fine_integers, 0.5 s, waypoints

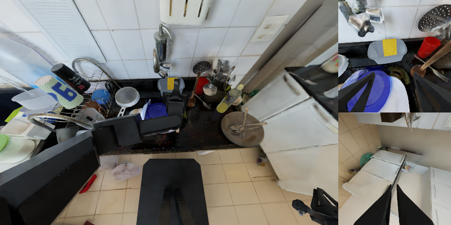R 134 -551 101, 82 -45 -35, 40 0 92, 11. L 576 -11 154, 87 -7 -49, -8 -100 0, 86. Base. Camera 218 27 570, 50 0 -86, 0 -100 0
13414,-55142,10087,15982,11632,5742,1130,57645,-1073,15442,26773,-1039,15612,8634,0,0,0

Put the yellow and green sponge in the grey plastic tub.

done
